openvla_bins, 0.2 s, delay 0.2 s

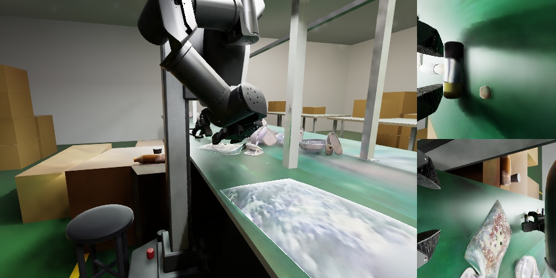R 62 15 813, -23 34 91, 96 -5 26, 59. L -90 -27 1568, -32 54 78, -90 8 -42, 39. Camera 264, -1 -98 -18

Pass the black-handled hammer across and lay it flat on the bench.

128 128 128 128 128 128 166 128 118 126 128 128 128 111
